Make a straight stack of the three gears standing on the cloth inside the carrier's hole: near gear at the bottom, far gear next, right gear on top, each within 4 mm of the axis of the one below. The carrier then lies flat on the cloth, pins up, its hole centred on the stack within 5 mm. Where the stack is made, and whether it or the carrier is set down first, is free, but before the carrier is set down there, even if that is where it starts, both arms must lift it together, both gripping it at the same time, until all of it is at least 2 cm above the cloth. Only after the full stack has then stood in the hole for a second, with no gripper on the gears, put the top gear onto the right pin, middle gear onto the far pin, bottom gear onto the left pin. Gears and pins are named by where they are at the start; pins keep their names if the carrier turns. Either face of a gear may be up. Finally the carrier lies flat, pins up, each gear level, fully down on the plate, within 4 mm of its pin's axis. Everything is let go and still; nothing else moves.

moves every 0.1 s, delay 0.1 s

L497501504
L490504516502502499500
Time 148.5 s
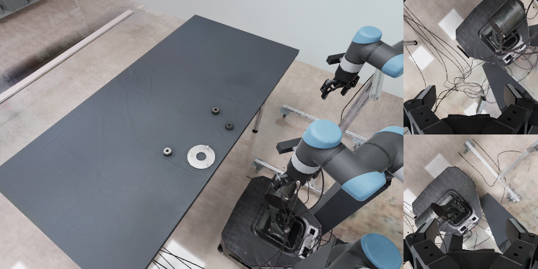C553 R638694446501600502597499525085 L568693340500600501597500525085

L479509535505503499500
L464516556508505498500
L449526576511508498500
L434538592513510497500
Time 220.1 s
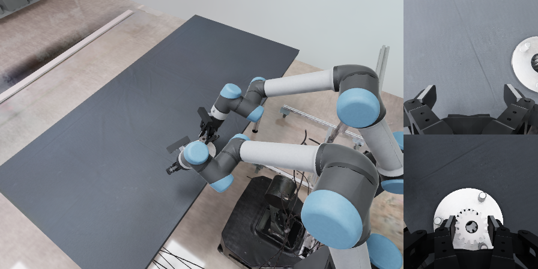C553 R499747429460590482459500591040 L473740389474590536581500559085

R511496515
R511496514
R510497513
R509497512
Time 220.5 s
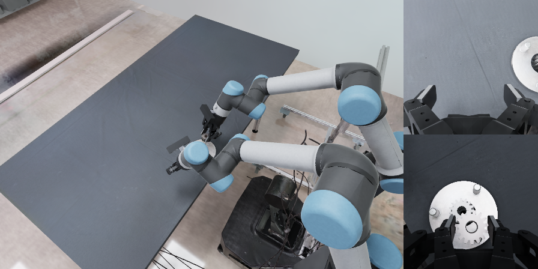C553 R501747433460590482459500591040 L473740389474590536581500559085

R508499511
R508500510
R507502509
R506501508
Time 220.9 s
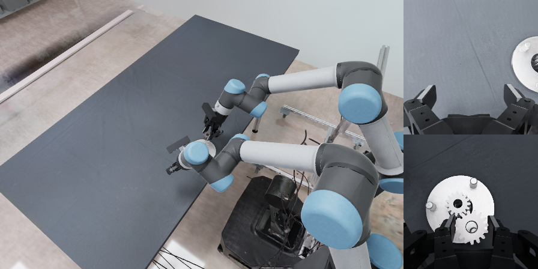C553 R503747435460590482459500591040 L473740389474590536581500559085

R504502506
R503503504
R502503502
R501504501
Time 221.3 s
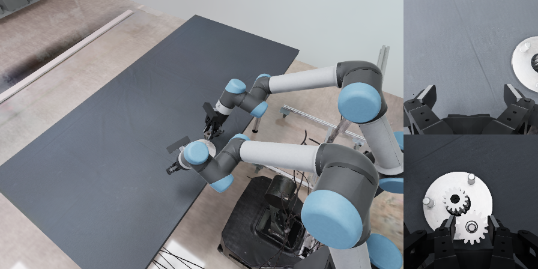C553 R504748437460590482459500591040 L473740389474590536581500559085

R501505501
R501506500
R501507500
R501507500
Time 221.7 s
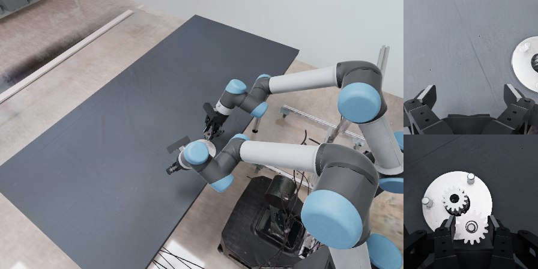C553 R504749437460590482459500591040 L473740389474590536581500559085

R501507500
R501507500
R501507500
R501507500
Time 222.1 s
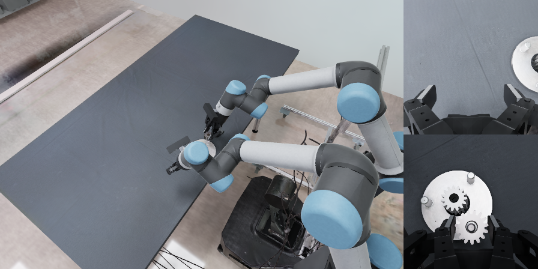C553 R504750437459590482459500591040 L473740389474590536581500559085

R501507500
R501507500
R501507500
R501507500
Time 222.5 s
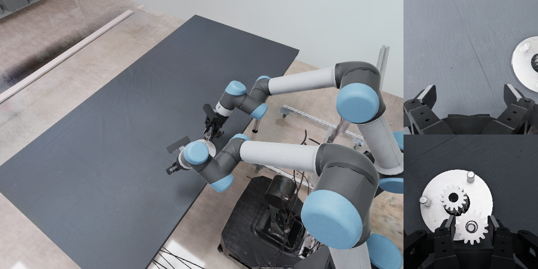C553 R504751437459590482459500591040 L473740389474590536581500559085

R501507500
R502507500
R502506500
R502505500
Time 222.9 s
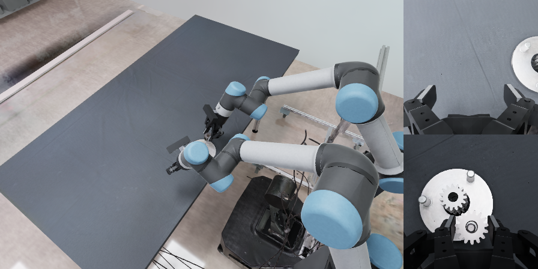C553 R504752437459590482459500591040 L473740389474590536581500559085

R501504500
R501503500
R501502500
hold
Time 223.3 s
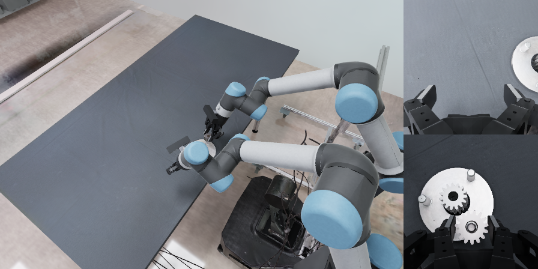C553 R504753437460590482459500591040 L473740389474590536581500559085

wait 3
R500503500
R500505501
R500508501
R500509501
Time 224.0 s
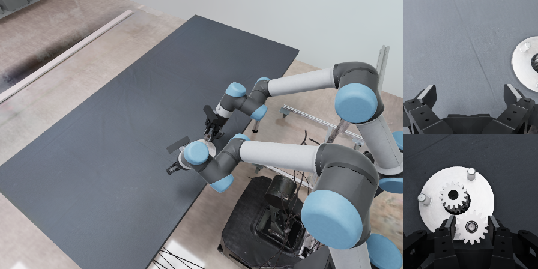C553 R505754437460590482460500591040 L473740389474590536581500559085

R500510500
R500510500
R500508500
R500507500
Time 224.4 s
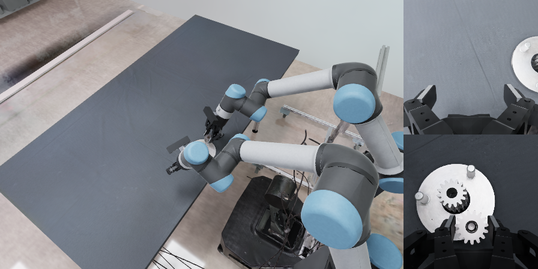C553 R505756437460590482460500591040 L473740389474590536581500559085

R500507500
R500507500
R500507500
R500506500
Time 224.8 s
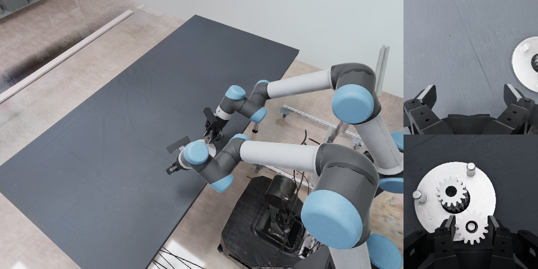C553 R505758437460590482460500591040 L473740389474590536581500559085

R500505500
R500505500
R500505500
R500505500
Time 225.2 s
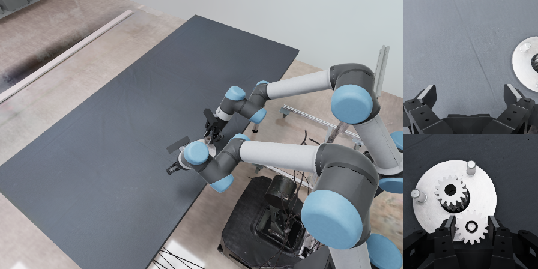C553 R505759437460590482460500591040 L473740389474590536581500559085

R500504500
R500504500
R500504500
R500503500
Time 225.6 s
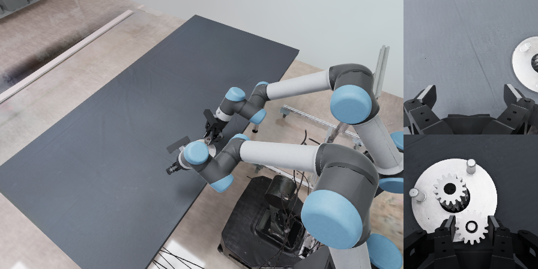C553 R505760437460590482460500591040 L473740389474590536581500559085

R500503500
R500503500
R499504500
R499504500
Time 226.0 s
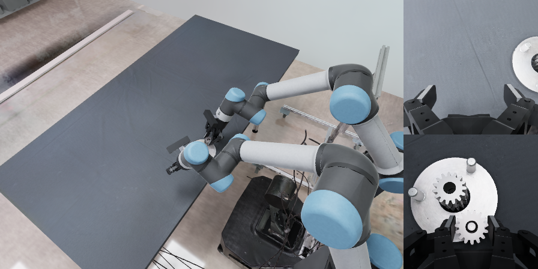C553 R505761437460590482460500591040 L473740389474590536581500559085

R499504500
R500503500
hold
hold
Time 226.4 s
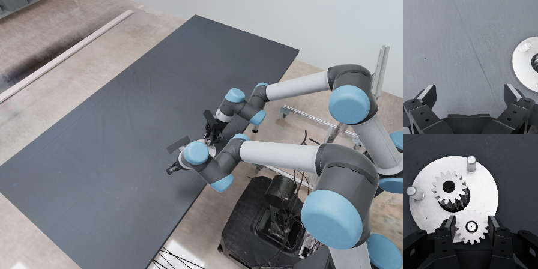C553 R505762437460590482460500591040 L473740389474590536581500559085

hold
hold
R499500500500500500517
R499500500500500500517
R499500500500500500517
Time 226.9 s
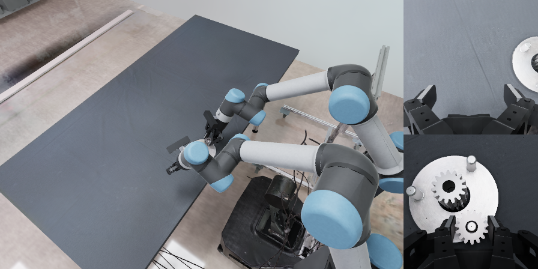C553 R505762437460590482460500591040 L473740389474590536581500559085

R499500500500500500517
R499499500500500500514
hold
hold
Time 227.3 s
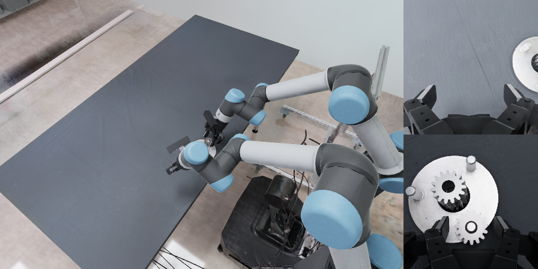C553 R505762437460590482460500591056 L473740389474590536581500559085

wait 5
R501491499
R501481500
R500470499
R499459499
R495463495
R493471491
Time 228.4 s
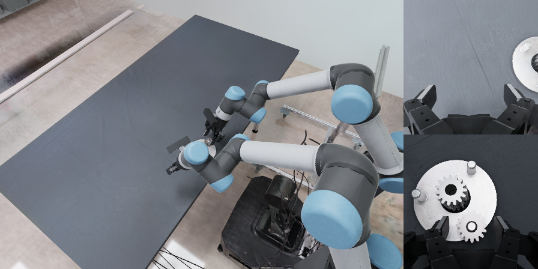C553 R505757437460590482460501591056 L473740389474590536581500559085

R490480488
R490486486
R489489486
R490492487
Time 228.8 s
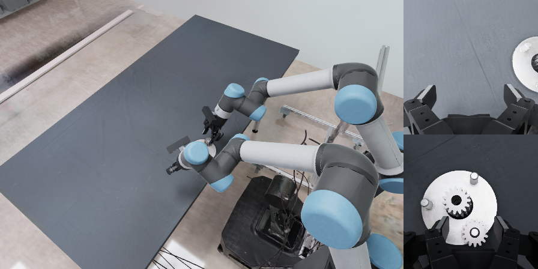C553 R503753435460590482460501592056 L473740389474590536581500559085

R491494488
R492496489
R493497490
R494498491
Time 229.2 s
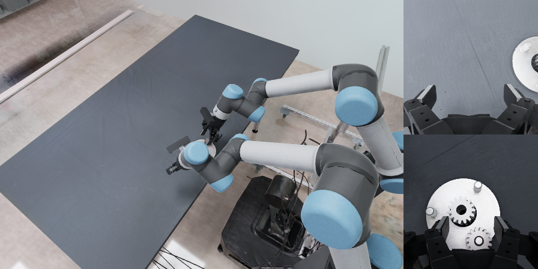C553 R501751432460590482460500592056 L473740389474590536581500559085

R494499492
R495500492
R495500493
R496500493
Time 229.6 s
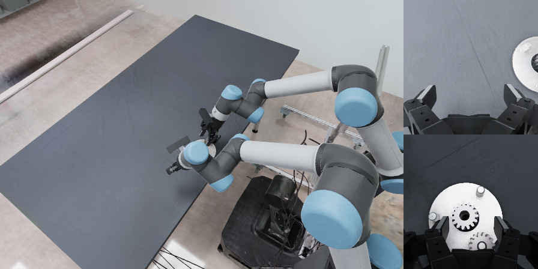C553 R499751430460590482460500592056 L473740389474590536581500559085

R496500494
R496500495
R497500495
R497500495
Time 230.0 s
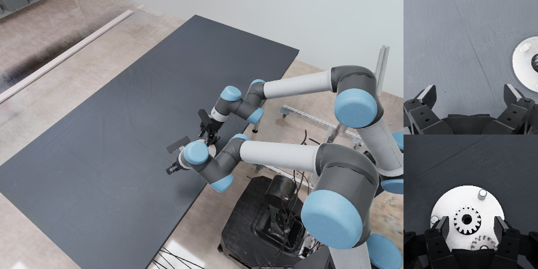C553 R499751429460590482460500592056 L473740389474590536581500559085

R497500495
R497500496
R497500496
R497500496
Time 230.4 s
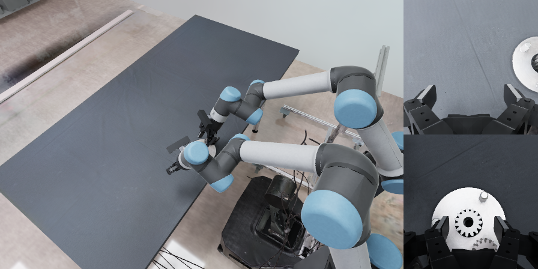C553 R498751428460590482460500592056 L473740389474590536581500559085

R497500496
R497500496
R498500496
R498500496
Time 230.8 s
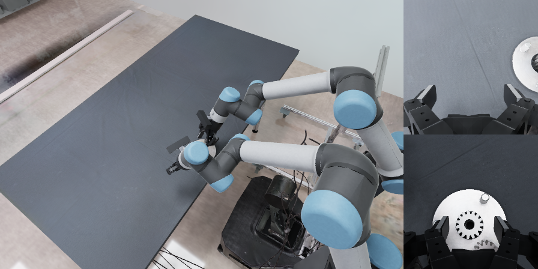C553 R497751427460590482460500592056 L473740389474590536581500559085

R498500496
R498500497
R499500498
hold
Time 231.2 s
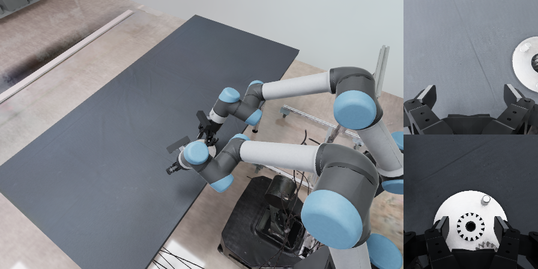C553 R497751426460590482460500592056 L473740389474590536581500559085

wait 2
R500506499
R500512499
R500517499
R500520500
R500519500
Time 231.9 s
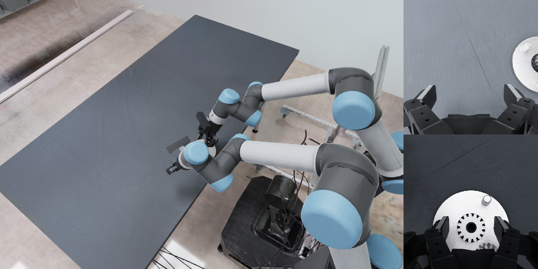C553 R497753426460590482460500591056 L473740389474590536581500559085

R501517500
R501513500
R501509500
R501506500
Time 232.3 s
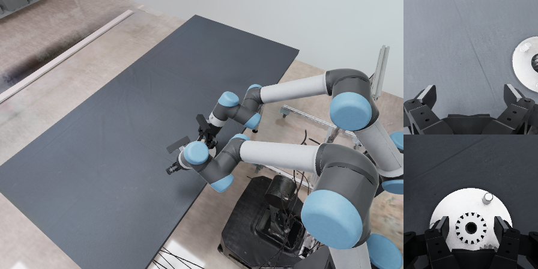C553 R496756426460590482460500591056 L473740389474590536581500559085

R501503500
R501502500500500500460
R501501500500500500460
R501501500500500500460
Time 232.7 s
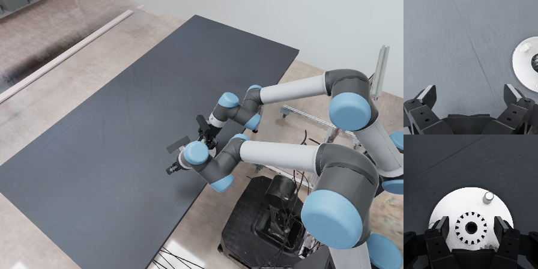C553 R497757426460590482460500591056 L473740389474590536581500559085

hold
R500500500500500500460
R500500500500500500460
R500500500500500500460
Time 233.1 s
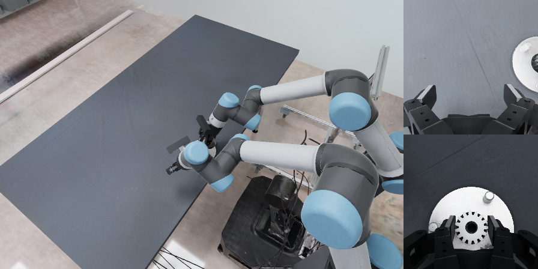C553 R497758426459590482460500591040 L473740389474590536581500559085

R500500500500500500460
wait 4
R501495500
R501490500
R501485500
R500480500
R496478501
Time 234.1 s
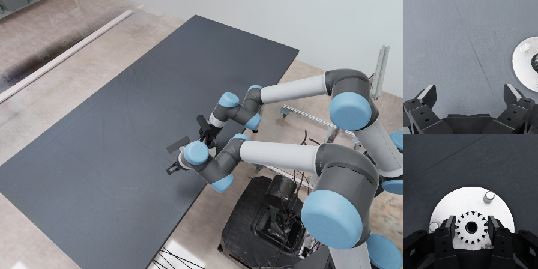C553 R497757426460590482460500591040 L473740389474590536581500559085

R492477502
R487480502
R483483502
R484487502
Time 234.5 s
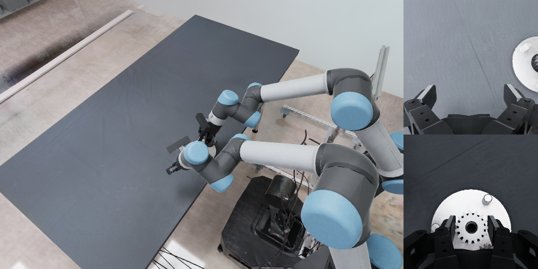C553 R496754426460590482460501591040 L473740389474590536581500559085

R484491502
R484494502
R485495502
R485496501
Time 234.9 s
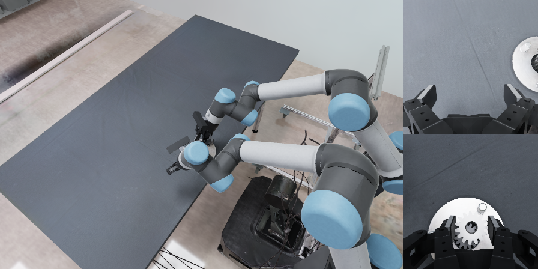C553 R492752427460590482460500591040 L473740389474590536581500559085

R486497501
R487497501
R488497501
R491497501
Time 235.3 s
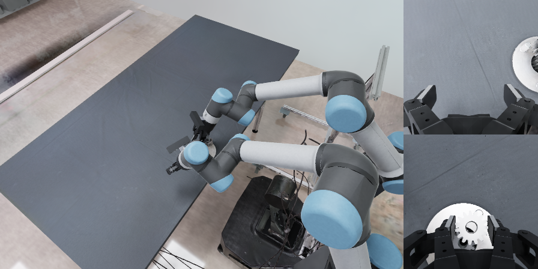C553 R489752427460590482460500591040 L473740389474590536581500559085

R491497501
R492497501
R492497501
R492497501
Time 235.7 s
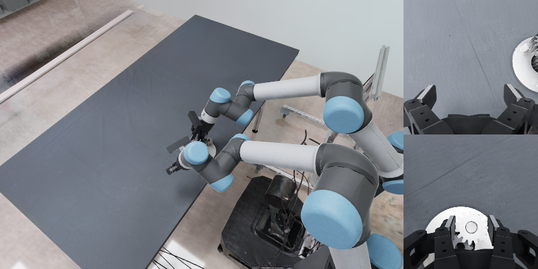C553 R487752427460590482460500591040 L473740389474590536581500559085

R492497500
R492497500
R493497500
R494497500
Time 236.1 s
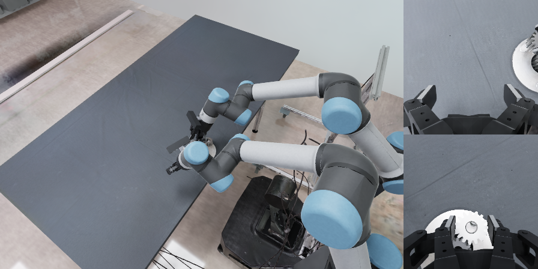C553 R486752427460590482460500591040 L473740389474590536581500559085

R495497500
R496498500
R496499500
R496500500
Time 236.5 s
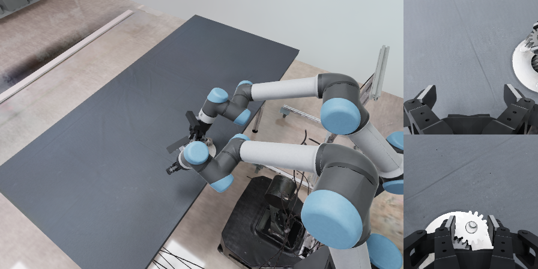C553 R485752427460590482460500591040 L473740389474590536581500559085

R496500500
R496500500
R496500500
R496500500
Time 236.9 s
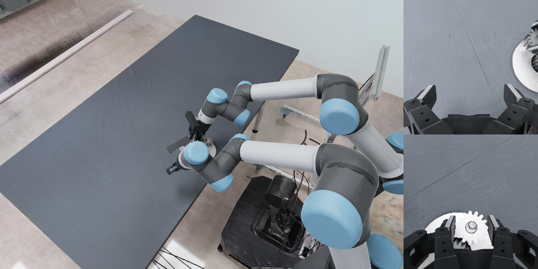C553 R484753427460590482460500591040 L473740389474590536581500559085

R496501500
R497500500
R497499500
R498498500
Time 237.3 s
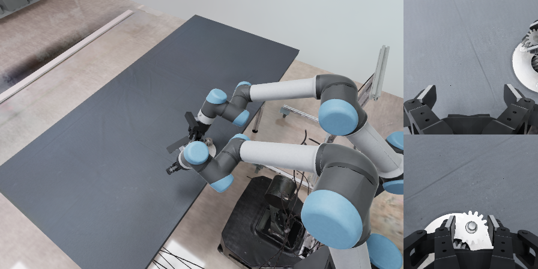C553 R484754427460590482460500591040 L473740389474590536581500559085

R498497500
R498497500
R498497500
R499497500
R499498500
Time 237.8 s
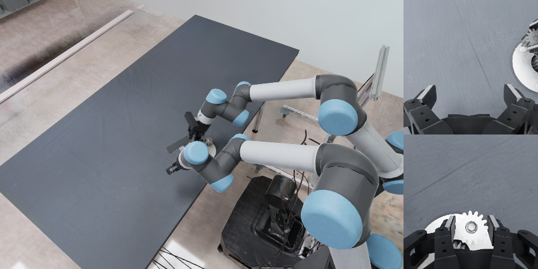C553 R483753427460590482460500591040 L473740389474590536581500559085

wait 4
R501503500
R501506501
R501508501
R501510501
R501512501
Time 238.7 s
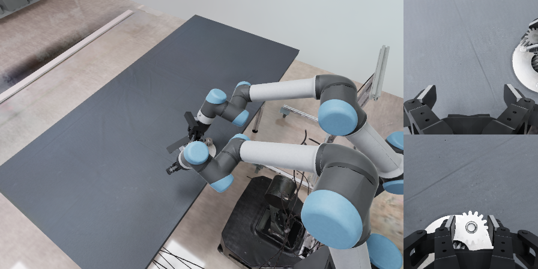C553 R483753427459590482460500591040 L473740389474590536581500559085

R501512501
R501511501
R501510501
R501510501
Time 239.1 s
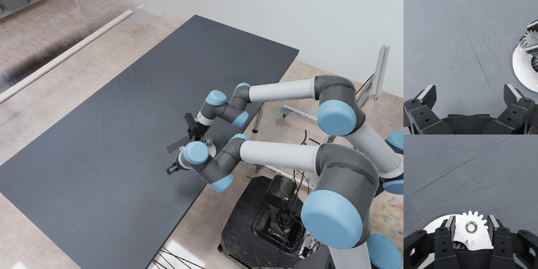C553 R483756427459590482460500591040 L473740389474590536581500559085

R501510501
R501510501
R501509501
R501508501
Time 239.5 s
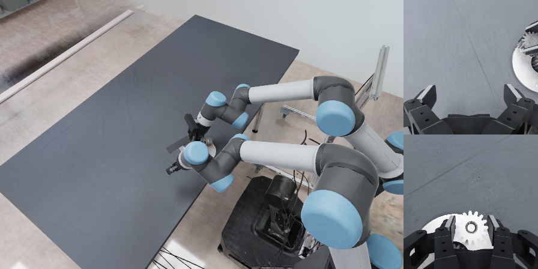C553 R483757428459590482460500591040 L473740389474590536581500559085

R501508501
R501508501
R501508500
R501507500
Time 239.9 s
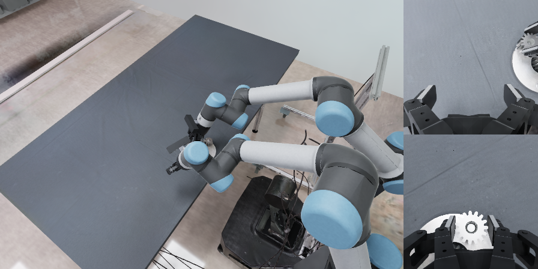C553 R483759428459590482460500591040 L473740389474590536581500559085

R501507500
R501507500
R501506500
R501506500
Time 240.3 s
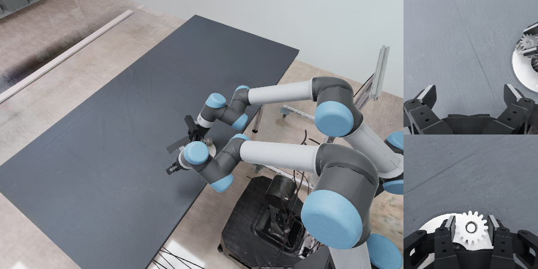C553 R483760428459590482460500591040 L473740389474590536581500559085

R501506500
R501507500
R501507500
R501507500
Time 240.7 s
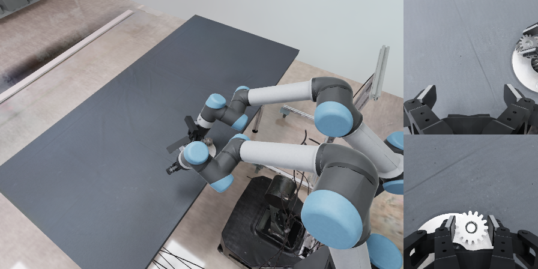C553 R483760428459590482460500591040 L473740389474590536581500559085

R502506500
R502505500
R502504500
R501504501
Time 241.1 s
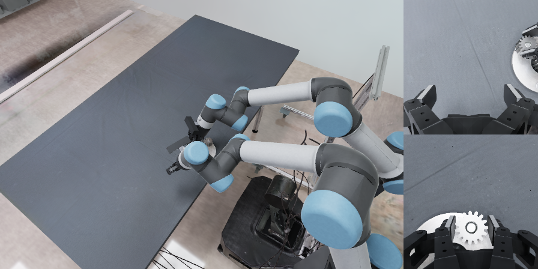C553 R483761428459590482460500591040 L473740389474590536581500559085

R501503501
R501503501
R501502501
hold
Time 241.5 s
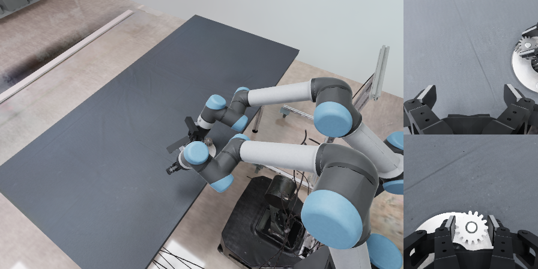C553 R483762427459590482460500591040 L473740389474590536581500559085

hold
R501501501500500500517
R501501501500500500517
R501501501500500500517
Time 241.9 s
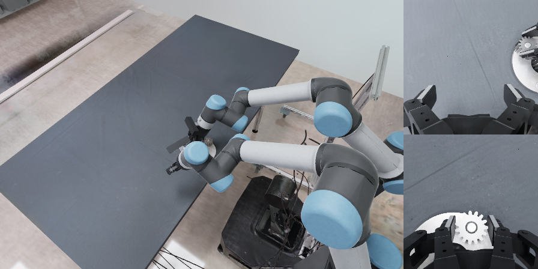C553 R483762427459589482459500591040 L473740389474590536581500559085

R501501501500500499517
R501501501500500499515
hold
hold
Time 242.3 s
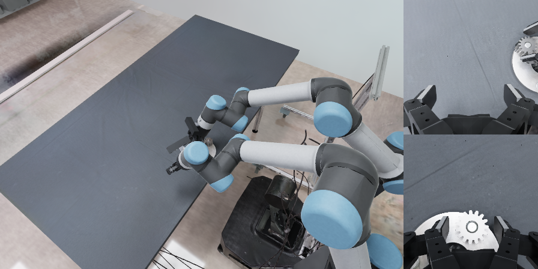C553 R483762427459590482459500591056 L473740389474590536581500559085

hold
hold
hold
hold
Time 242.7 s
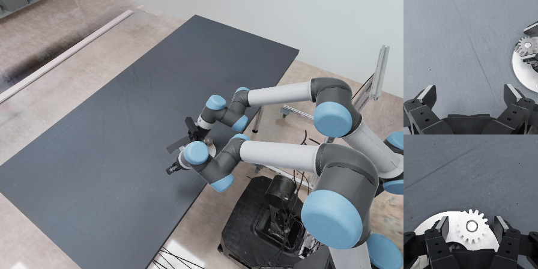C553 R484762428460590482459500591057 L473740389474590536581500559085

hold
R500492500
R500485500
R505479499
R510473499
R513476498
R516481498
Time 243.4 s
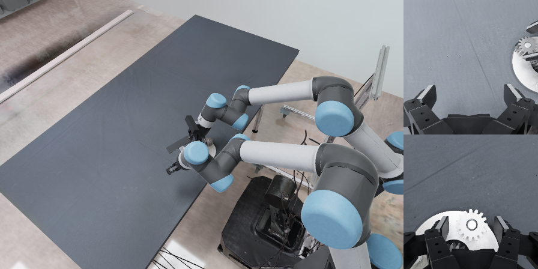C553 R484759428460590482459500591057 L473740389474590536581500559085

R516487498
R516491498
R515493498
R513494498
